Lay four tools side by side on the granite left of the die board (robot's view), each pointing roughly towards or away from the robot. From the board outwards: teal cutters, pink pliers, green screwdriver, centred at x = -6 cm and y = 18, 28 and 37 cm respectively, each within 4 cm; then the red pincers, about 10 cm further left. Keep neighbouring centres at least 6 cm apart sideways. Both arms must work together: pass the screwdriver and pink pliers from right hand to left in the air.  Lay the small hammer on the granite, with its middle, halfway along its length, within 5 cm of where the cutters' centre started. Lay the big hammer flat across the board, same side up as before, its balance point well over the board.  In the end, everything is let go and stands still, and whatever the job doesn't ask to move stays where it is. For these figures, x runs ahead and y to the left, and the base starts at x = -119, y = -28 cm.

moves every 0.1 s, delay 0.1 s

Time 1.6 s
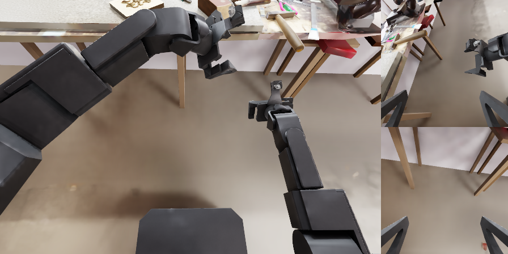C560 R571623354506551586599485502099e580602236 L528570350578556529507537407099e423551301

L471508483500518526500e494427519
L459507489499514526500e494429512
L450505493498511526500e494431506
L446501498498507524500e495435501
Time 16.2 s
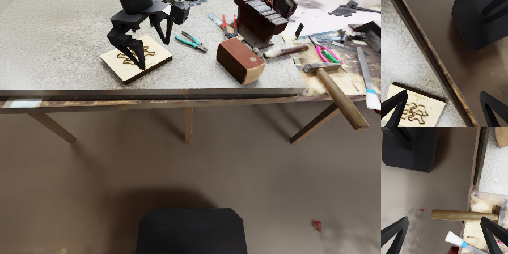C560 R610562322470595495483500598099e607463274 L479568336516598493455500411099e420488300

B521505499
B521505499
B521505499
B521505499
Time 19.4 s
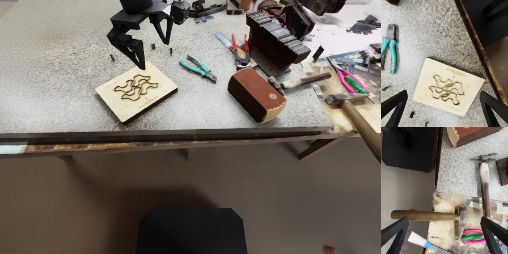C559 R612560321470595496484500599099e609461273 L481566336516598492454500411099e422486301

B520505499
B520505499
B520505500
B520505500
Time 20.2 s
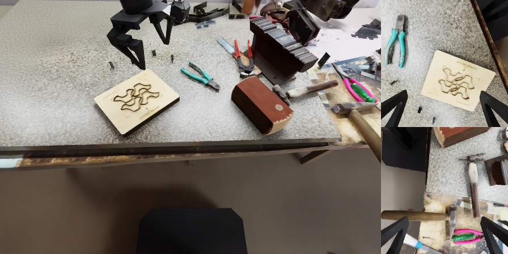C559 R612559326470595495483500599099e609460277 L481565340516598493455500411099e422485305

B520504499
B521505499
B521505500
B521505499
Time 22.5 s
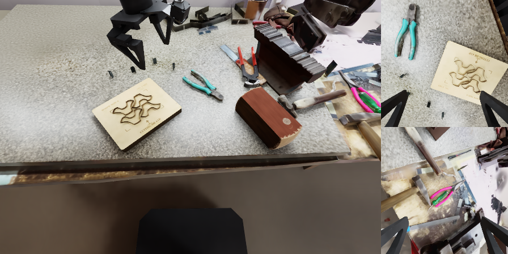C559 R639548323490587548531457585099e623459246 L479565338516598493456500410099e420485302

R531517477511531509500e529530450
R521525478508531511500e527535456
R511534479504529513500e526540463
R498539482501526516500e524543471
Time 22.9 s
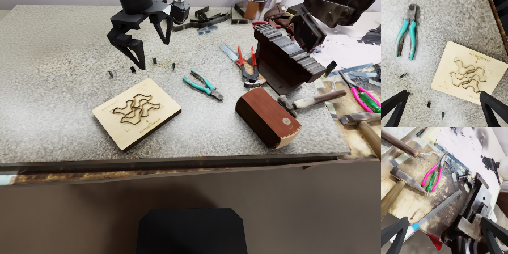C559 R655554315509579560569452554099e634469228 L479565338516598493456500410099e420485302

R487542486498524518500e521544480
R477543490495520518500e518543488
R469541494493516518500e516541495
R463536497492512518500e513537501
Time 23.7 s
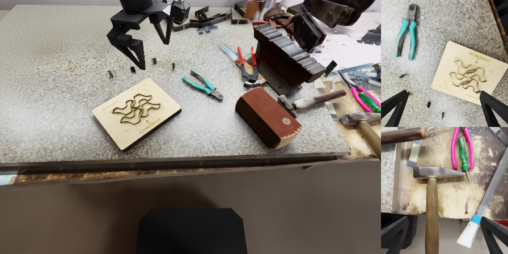C559 R641581306502593537599493513099e645496221 L479565338516598493456500410099e420485302

R482506502497501505500e502509505
R489502503e501505503
R492500503
R493500504
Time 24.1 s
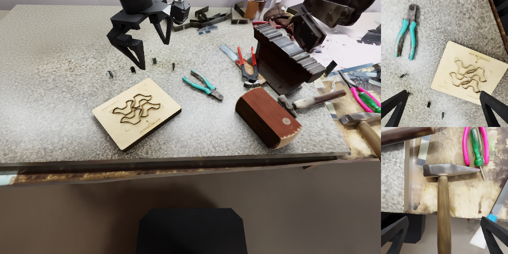C559 R637583306498594533599499511099e646499223 L479565338516598493456500410099e420485302

R493500504
R494500504
R494500504
R495500502
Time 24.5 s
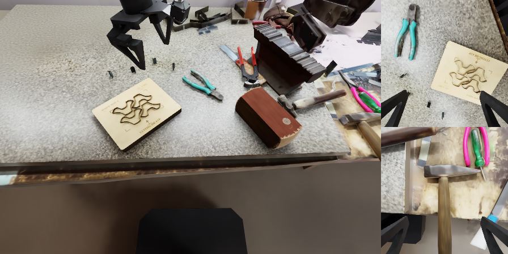C559 R636583306497594534599499511099e646499223 L479565338516598493456500410099e420485302

R497500501
hold
hold
hold
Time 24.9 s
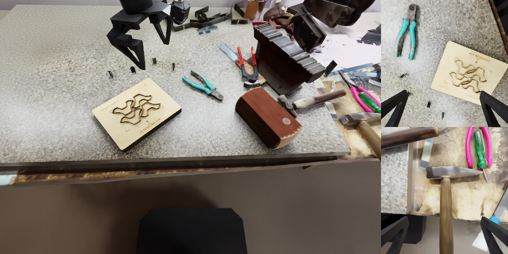C559 R635583307496594534599500512099e646500223 L479565338516598493456500410099e420485302

hold
R500499500500500500493 L504502504501501500493
R500499500500500500493 L507503508501502500493
R500500500500500500486 L517510518501504501486
R500500500500500500486 L531514525501507501488
R500502501500500500486 L544522533500510501492
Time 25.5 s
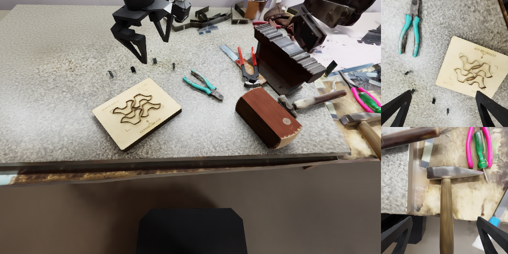C559 R635583307496594534599500512084e646500223 L480566343513599495452502412084e425488304

R500505502500500500486 L548523540500511501500
R501512504500500500486 L548523540500507499500
R503517505500500500486 L546522533500505498500
R505521505499501500491 L534528518498502496500e543526507
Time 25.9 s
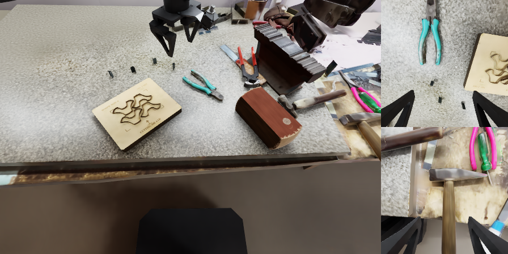C559 R633585308495594535599501513062e646501225 L494574358504600497437501423080e445502314

R507522504 L529531504496501495500
R506518501 L507530501
R506513499 L502529494497499501500
R507507498 L500519495e507503500
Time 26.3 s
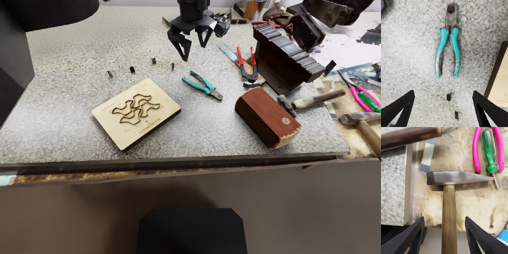C559 R633591311494594535599502513055e647504229 L502582362509600496435502424080e456508315

R506505498 L502510496e506497500
R505504497 L495505500500501503500
R505504497 L501498502
R505504497
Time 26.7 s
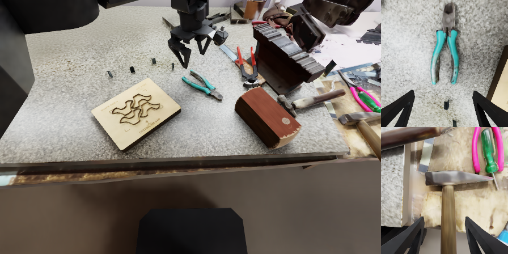C559 R634592311494594535599502512055e647505229 L502586361509599493436501423080e457509315

R505504497
R504503498 L502500499
R502501499
hold
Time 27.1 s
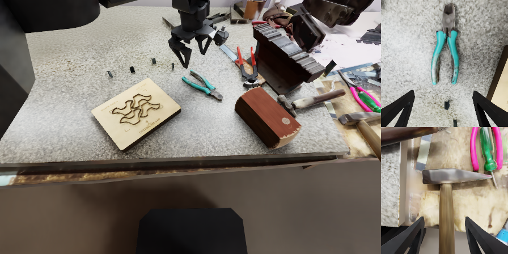C559 R635593310495594534599501512055e647505230 L503586361509599493435501424080e458509315

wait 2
R500504502 L500505500
R500508504 L501510499
R500519508 L500522498
R500526510 L501533496e510512501
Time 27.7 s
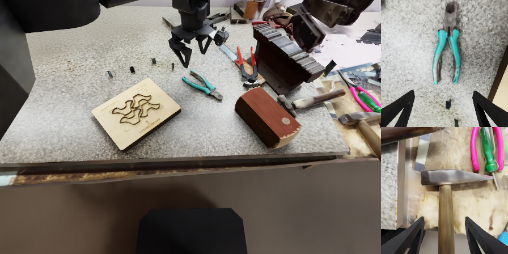C559 R635595311495594534599501512055e647506231 L503587362509599495435502424080e458509315

R500530511 L500543493e513517501
R501528511 L498542492498500503500
R503522509 L500533494
R503517506 L499527495
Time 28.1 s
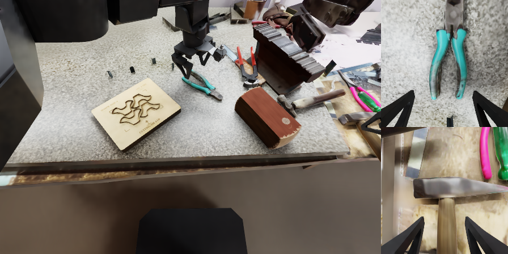C559 R634606316495594534599501512055e647513238 L504599361509599495435502424080e462513316

R503512503 L499520496
R501509503 L500517496
R501505501 L500513495
L499510496
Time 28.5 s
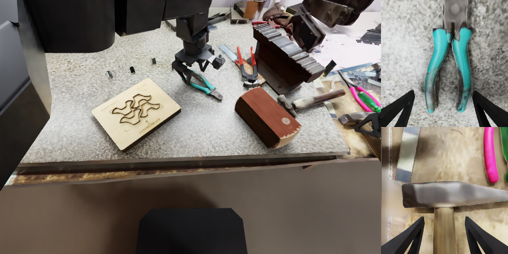C559 R635610317495594534599501512055e647516242 L504604361508600495435502424080e463517316

R501500500500500500493 L499507496499500500493e503500500
R501500500500500500493 L499507497499500500493
R501500500500500500486 L498504497499500501486
R500500500500500500486 L499502499500500501486
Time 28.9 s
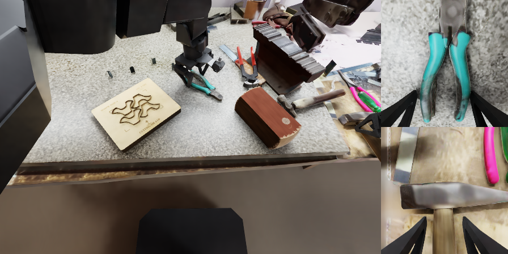C559 R635611318496594534599501511046e647516242 L504606360509599494435501424071e464517316

R500499500500500500486 L501501498499499499486
R500499500500500500486 L500501499500500499486
R500499500500500500486 L500500500500500499486
R500500500500500500486 L499500499499500500493
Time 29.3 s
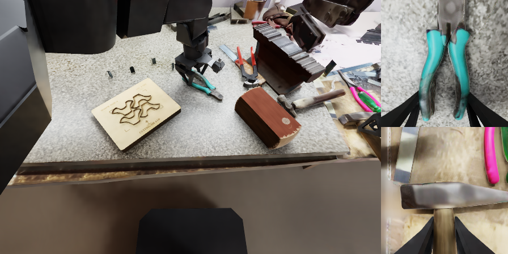C559 R635611318495594534599501512026e647516242 L504606360508600494435501424059e464517316

R500499500500500500486 L500500499500500500493
R500499500500500500493 L499501500500500500493
R500500500500500500493
R500499501501500500493
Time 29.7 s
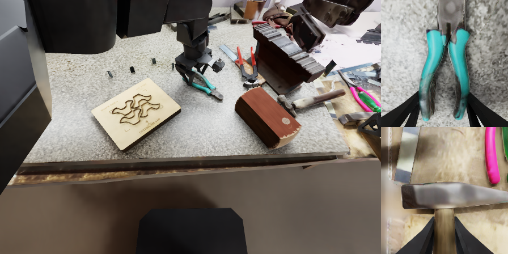C559 R635611318495594534599501512025e647516242 L504606360509599494435501424059e464517316

L498500501
R500492500 L498495500
R500485500 L499490500
R500465501 L501477499
R501446501 L501463502
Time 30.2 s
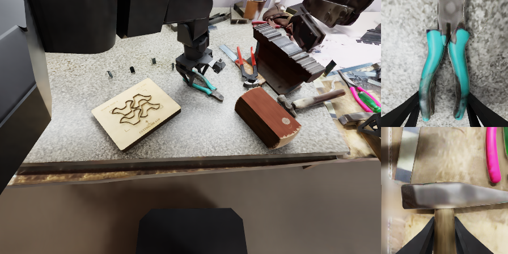C559 R634610316495595531599501512025e647515241 L504606359508599493435500424059e464516316

R501424509506501500490 L498454507502499499490
R499412516509501499490 L499453507502497498490
R478424515509497500490 L493463499501493498490e480472498
R460439513508494501490 L486469495501489498490e472472497
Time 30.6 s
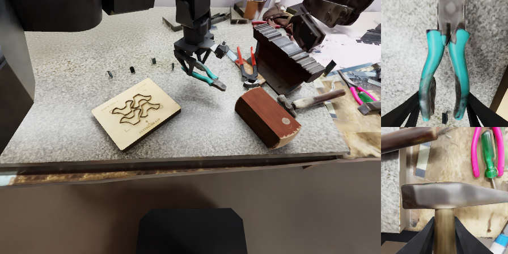C559 R633590315497596529599500512025e647509234 L505592358509599493438500422059e460508315

R438456512508491502490 L465478493503484503490
R427464514509489503490 L457484488501477502490
R419471514509487503490 L449490481500476503490
R415474515509486502490 L452492476500475502490e434487485
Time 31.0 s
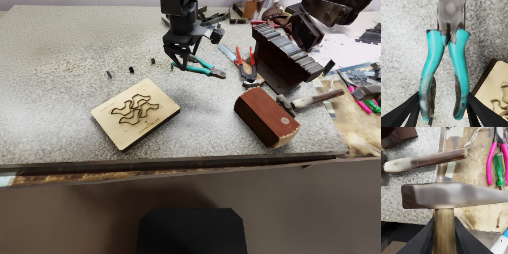C560 R617582318494594533599500517025e649513234 L498588357512599497462502407059e447503315

R416474513508486502490 L456491471499476501490e432495481
R418474513509487503490 L462492469498476497490
R419477514508487503490 L467492470499476498490
R419479512507487502490 L466489472500476499490e445501472
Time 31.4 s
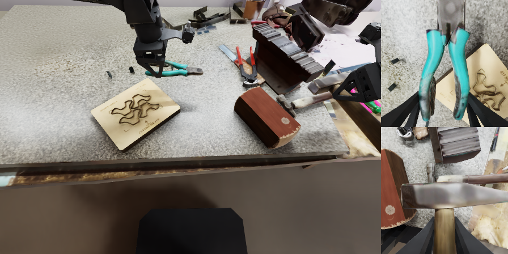C560 R588579321488593535595501530025e647523250 L480587348510599501502501400059e423501307

R419482511507487503490 L462489474500476500490e444505469
R419485509506487503490 L465492473500474496490
R422487508504488502490 L467496471500475497490
R422488509504488502490 L468496470499476498490
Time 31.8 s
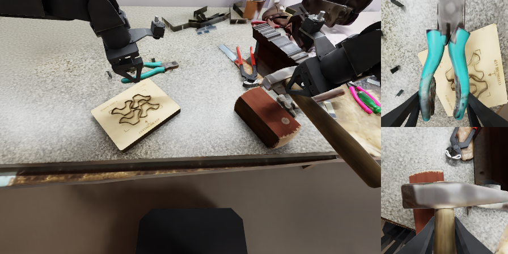C560 R559578323483592535591501542025e635533275 L463585340508599507541503409059e404501296

R423487510505488502490e446492565 L465497472499475498490
R425489511504489501490e442485561 L463496475500474499490e462510463
R428488513504489500490 L462496475501474499490e464511461
R427489515504490501490 L466499476501474497490
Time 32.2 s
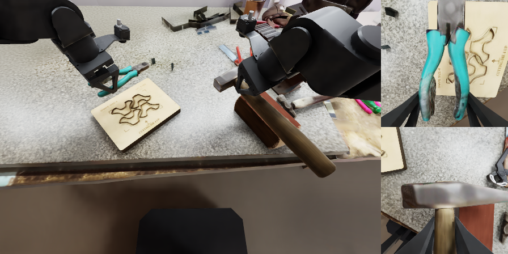C560 R530578324477592532583501556025e614534299 L447585330504600508573502432059e390503283

R428494514503491501490e434488539 L466502474500474498490
R428495515503492500490e433484534 L466502475501474498490
R430497515502492499490 L465502475500474499490
R428502516502492500490 L466503476500475499490
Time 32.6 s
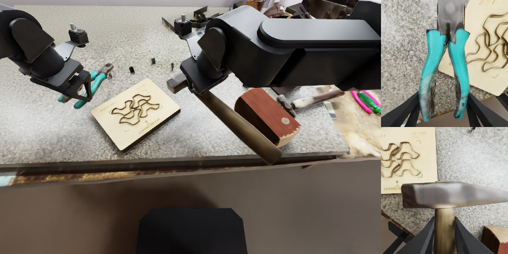C560 R502581326474592528575501566025e588533313 L432586322501599511594502466059e380506269

R430508514500492499490 L474506482500480499490
R432513513499493498490 L479510484500484498490
R439515512498494498490e440497505 L488517491501491499490
R445513512498495498490e446496501 L492522494500494499490
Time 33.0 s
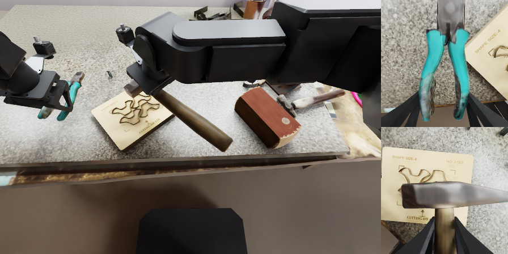C561 R474582327473593523565501576025e563530317 L420585313499599511600502493059e375503258

R464504514501498498490 L498520497
R475497513502500501490 L498515500
R489495509 L498506503
R495493506 L499502502
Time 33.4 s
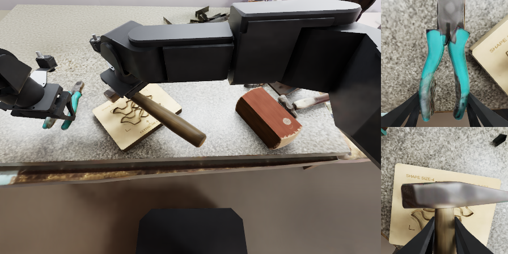C559 R459589328475595520562501578025e547532316 L417593311500599511600501497059e372508258

R496490503
R495489502
R495489502
R495489502
R495489502
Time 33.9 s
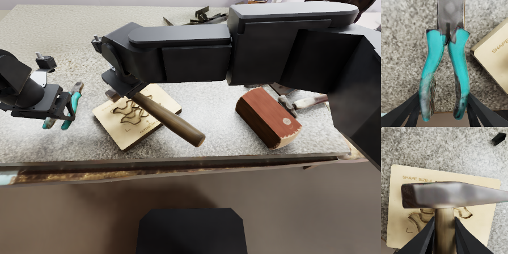C559 R459590329475595520563501578025e546532316 L416593311499599510600501498059e372508258

R496490502
R497492501
R498495500
R499498499
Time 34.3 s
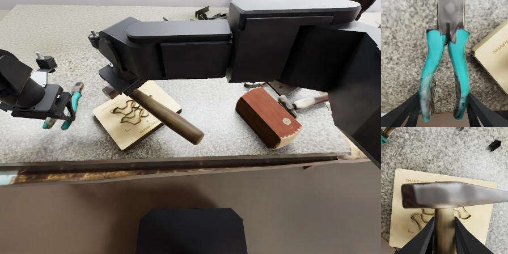C559 R459587330474594521562500578025e546531316 L416593311499599510600501498059e372508258

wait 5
R500506500 L502507500
R500513500 L503514500
R501525499 L504525498
R502537498 L504531499
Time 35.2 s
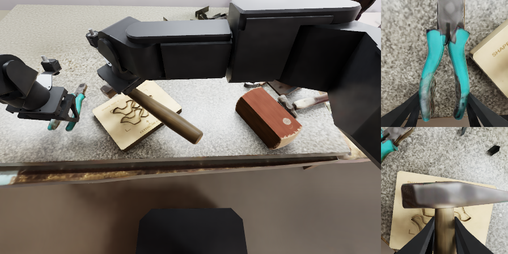C559 R457587330472593522561500579025e546532316 L418597312500599512600500498059e373509260

R504535498497501497490 L502526497
R504526500498501498490 L500518497
R503512502 L497508498
R503508500 L497504498e499505498
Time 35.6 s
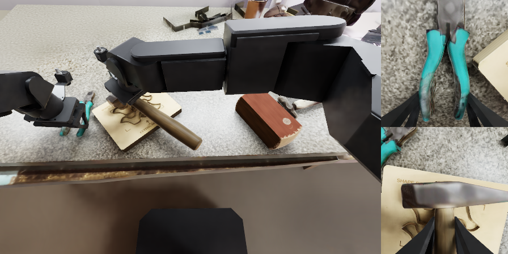C559 R458596330472594522561500579025e545537315 L419605312500599511600500498059e375513264

R503509498498501498516 L499501498500500501514
R503509498498501498516 L499500499501500500513
R503509498498501499513 L498499498500501500510
R506512498 L497501497
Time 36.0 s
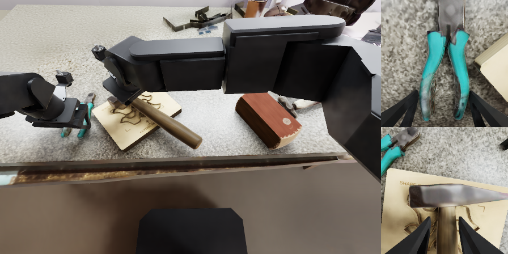C559 R457595330472593522561500579038e545537315 L419606312500599511600500498070e375514264

R506512498 L498501498
R506510499 L499500498
R505508499
R505499499 L499493498
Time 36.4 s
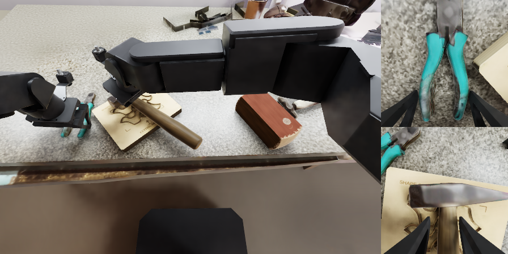C559 R457596329472594521561500579039e545537315 L419606312500599512600500497070e375514264

R506489498 L499485498
R511474496501500500500 L499466497
R515461494502498500500 L499451498
R526457499507493501500 L500444498
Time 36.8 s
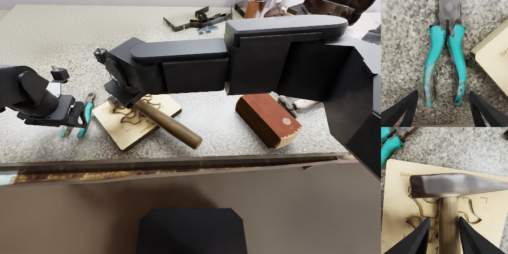C559 R460593327474594520561500579039e548535316 L419599310499600509600501497070e373511261

R536464501511490500500 L502445497
R555471502514486499500 L502457500503500499500
R563471501517483498500 L502470501503500499500
R570472501516484498500 L501486500
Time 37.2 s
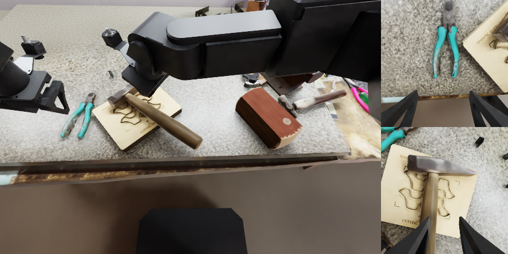C559 R475581328470591530549487586039e564525317 L419582308500600509600501497070e371505253

R570475498513484498500 L500491502
R570480497511486499500 L500495502
R572483498510488500500 L500495502
R572486498508488500500 L500495502
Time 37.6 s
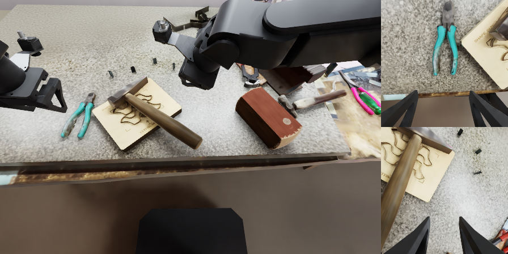C559 R501573330463585539528471591039e594515309 L419580308500600509600500497070e371505253

R573487499507490500500 L500495502
R574487502507491500500 L500496501
R573488501507491500500 L499498501
R574488504507492500500
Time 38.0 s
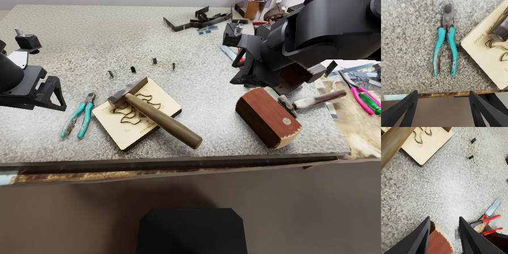C559 R528569328454581538510463592039e621508290 L419579308500599510600500497070e371504252

R575488506507493501500
R577488509507494500500
R578488509507495500500
R576490511506494501500
